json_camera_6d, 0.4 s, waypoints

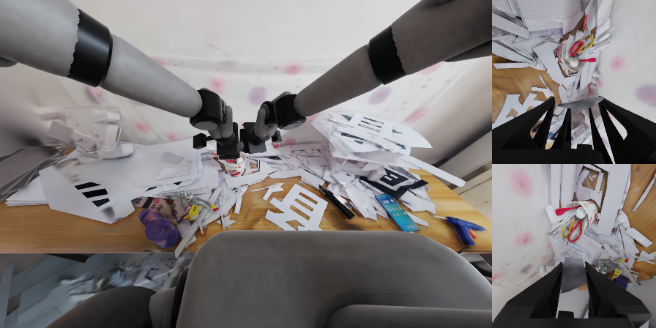R -10 -70 524, -45 19 87, 21 97 -10, 37. L -49 -64 514, 14 18 97, -7 -98 19, 73. Base. Camera 588, 1 -70 -71
{"right": {"position": [-0.010, -0.070, 0.524], "rotation": [0.867, -0.134, 0.481, 0.208, 0.973, -0.102], "gripper": 0.037}, "left": {"position": [-0.049, -0.064, 0.514], "rotation": [-0.988, 0.092, 0.121, -0.068, -0.979, 0.191], "gripper": 0.073}, "base": [0.000, 0.000, 0.000]}

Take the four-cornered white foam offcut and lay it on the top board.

{"right": {"position": [-0.009, -0.072, 0.524], "rotation": [0.867, -0.135, 0.479, 0.205, 0.974, -0.096], "gripper": 0.026}, "left": {"position": [-0.048, -0.064, 0.515], "rotation": [-0.988, 0.096, 0.123, -0.071, -0.979, 0.191], "gripper": 0.045}, "base": [0.000, 0.000, 0.000]}
